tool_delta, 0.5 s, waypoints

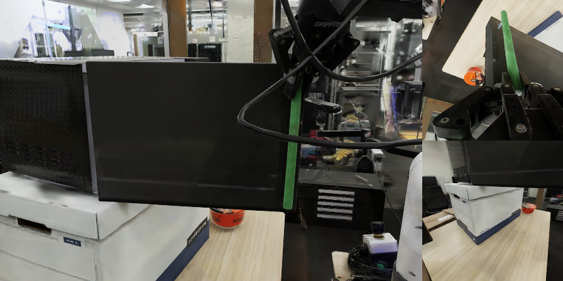R 126 58 504, -17 89 42, -94 -1 -35, 15. Camera 589, 0 26 96, 100 0 0

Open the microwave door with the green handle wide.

R501504501502501501485
